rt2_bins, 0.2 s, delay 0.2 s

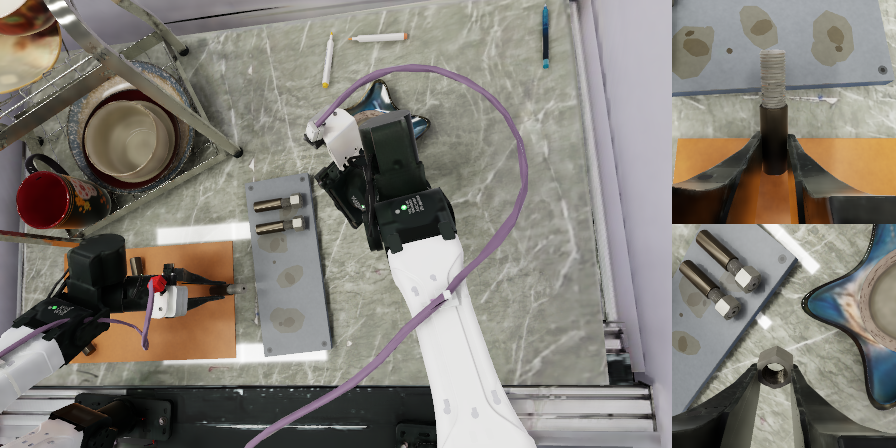R 409 -116 113, 29 62 -73, 74 -63 -25, 26. L 246 111 55, 4 -88 -47, -99 -8 7, 21. Camera 304 -194 707, 10 15 -98, 3 -99 -14

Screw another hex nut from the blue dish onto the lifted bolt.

0 113 135 132 142 122 144 255 132 119 127 121 130 130 255
